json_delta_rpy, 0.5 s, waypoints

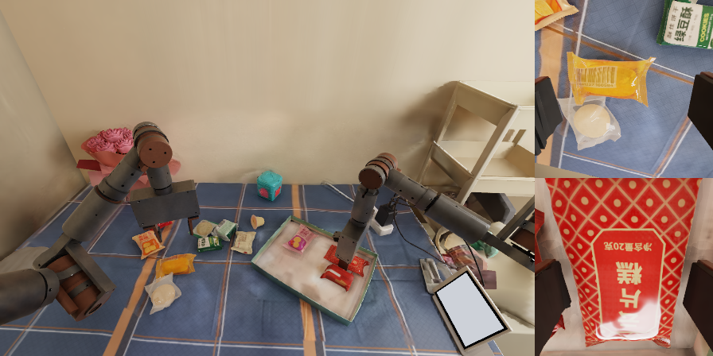R 623 -235 23, 0 0 -100, 82 -57 0, 62. L 615 248 124, 0 0 -100, 34 -94 0, 72. Base. Camera 144 0 639, 82 0 -58, 1 -100 1

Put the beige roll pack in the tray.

{"right": {"position": {"x": -1.3, "y": 1.6, "z": 8.6}, "rotation": {"roll": 0.0, "pitch": 0.0, "yaw": 0.5}, "grip": 0.91}, "left": {"position": {"x": 0.0, "y": -0.2, "z": 0.0}}}
